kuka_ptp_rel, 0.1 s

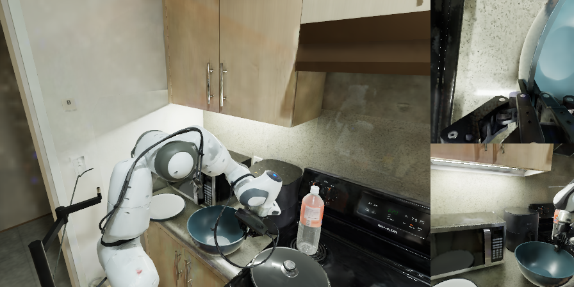R joints -9 11 -5 -127 23 128 -35, 511 -67 115, -5 30 -95, -11 95 30, 7. Camera -232 -530 858, 71 61 -33, 65 -76 0

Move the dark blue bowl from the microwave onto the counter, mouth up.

PTP_REL {A1 -0.03, A2 -0.06, A3 0.01, A4 -0.02, A5 0.09, A6 0.00, A7 0.03}
GRIP(32.0)
